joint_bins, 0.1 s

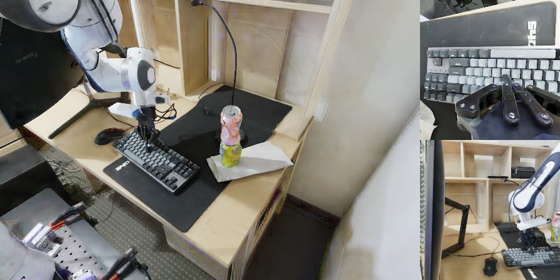R joints -14 32 29 -119 -28 124 39, 476 96 46, -30 -21 -93, 7 97 -24, 1. Camera 96 -457 623, 62 44 -65, 58 -81 0

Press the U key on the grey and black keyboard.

127 123 130 128 132 124 126 1
